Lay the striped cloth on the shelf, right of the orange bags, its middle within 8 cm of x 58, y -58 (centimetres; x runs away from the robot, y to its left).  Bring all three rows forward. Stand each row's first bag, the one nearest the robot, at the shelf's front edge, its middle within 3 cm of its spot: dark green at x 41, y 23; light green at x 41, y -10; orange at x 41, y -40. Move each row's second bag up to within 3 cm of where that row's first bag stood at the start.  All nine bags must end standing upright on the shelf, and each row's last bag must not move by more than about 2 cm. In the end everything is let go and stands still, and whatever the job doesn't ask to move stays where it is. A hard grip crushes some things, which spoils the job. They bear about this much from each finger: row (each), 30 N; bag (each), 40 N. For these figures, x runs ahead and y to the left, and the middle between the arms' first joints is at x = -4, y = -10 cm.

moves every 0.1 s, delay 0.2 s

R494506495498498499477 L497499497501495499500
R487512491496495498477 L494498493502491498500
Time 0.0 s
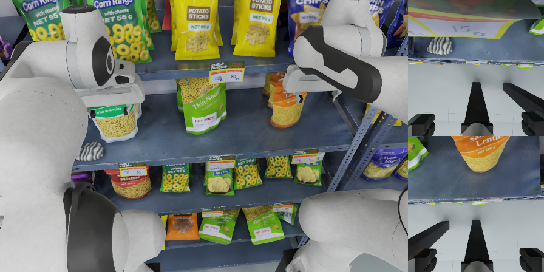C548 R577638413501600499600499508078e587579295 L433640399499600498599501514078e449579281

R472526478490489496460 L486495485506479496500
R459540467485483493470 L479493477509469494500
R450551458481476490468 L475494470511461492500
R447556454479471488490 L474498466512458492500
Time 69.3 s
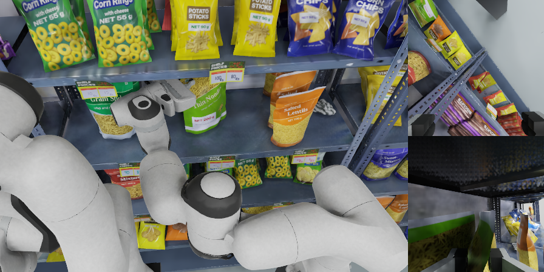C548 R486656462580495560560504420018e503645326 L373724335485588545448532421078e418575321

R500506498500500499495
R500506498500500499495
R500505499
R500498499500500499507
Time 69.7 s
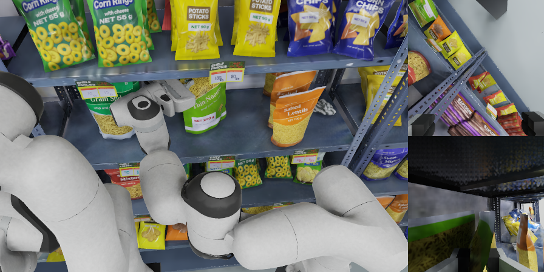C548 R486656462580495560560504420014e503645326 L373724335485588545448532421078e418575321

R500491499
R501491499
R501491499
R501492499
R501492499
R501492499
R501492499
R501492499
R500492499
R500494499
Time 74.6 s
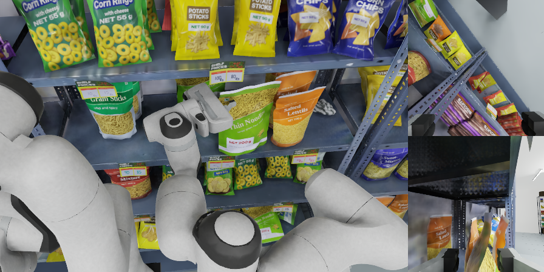C548 R519656437590492543544500410042e509640301 L373724335485588545448532421078e418575321

R449505494501492504515
R441506498500486504509
R438507506499480503513
R437508515498475502508
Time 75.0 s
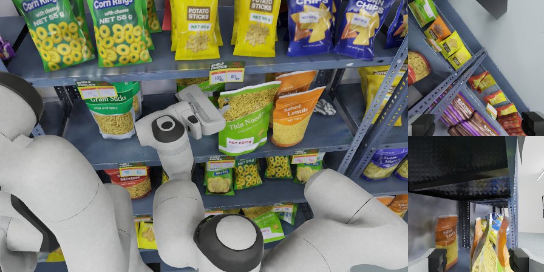C548 R511656435587492548549501413061e510640299 L373724335485588545448532421078e418575321

R442507528498474501509
R446505538499475499500
R454504551499477499500
R459502563500478499500
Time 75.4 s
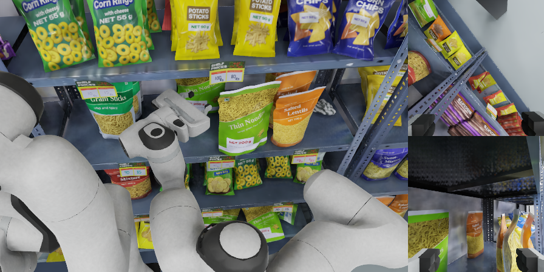C548 R493657437572495569569500428073e511640297 L373724335485588545448532421078e418575321

R467501570501479499500
R473500573501479499500
R479500561502483499500
R482500548503487499500
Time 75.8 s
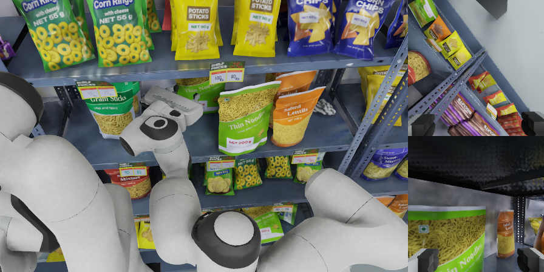C548 R483658451554497584584496446074e508641303 L373724335485588545448532421078e418575321

R484500529504492500500
R484500516504495501500
R486500508504496501500
R487499506504497501500
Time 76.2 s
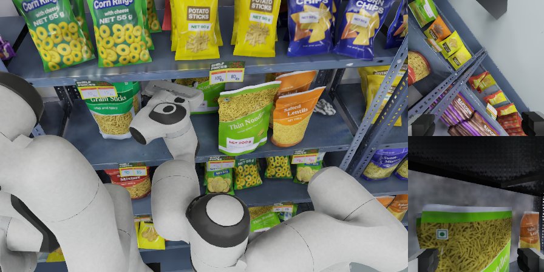C548 R480658464543497590590494457074e505643312 L373724335485588545448532421078e418575321

R490499506504498501500
R491499506504498502500
R493499506504498501500
R495500507
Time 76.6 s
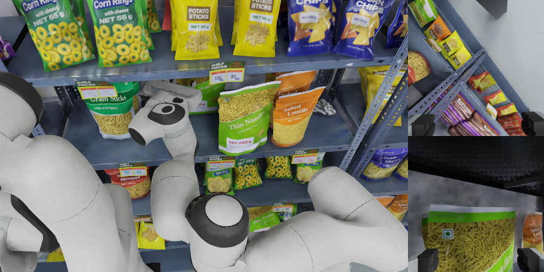C548 R478658464542497591591495458074e505644313 L373724335485588545448532421078e418575321

R498500506
R500500505
R500500502
hold
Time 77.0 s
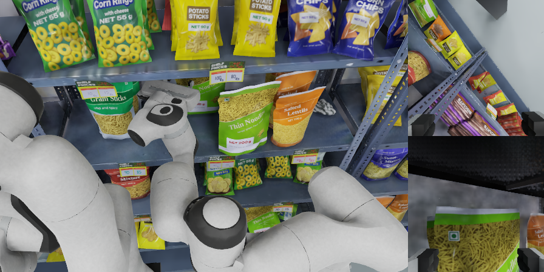C548 R477658465540494591591496459074e505646313 L373724335485588545448532421078e418575321

hold
R500500498
R501501498
R501501498
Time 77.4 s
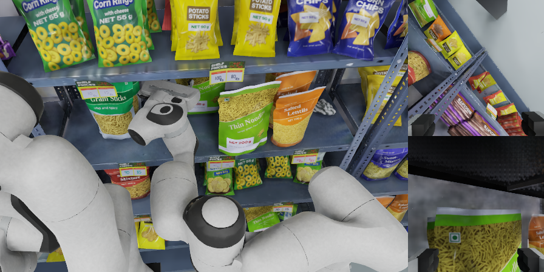C548 R477658466540493591591496459074e504647315 L373724335485588545448532421078e418575321

R501501498
R498501504498502501500
R494501510498503501500
R488501523499506501500
R484501536498509501500
R487503543498509501500
R493504545497508501500
R505503539497506500500
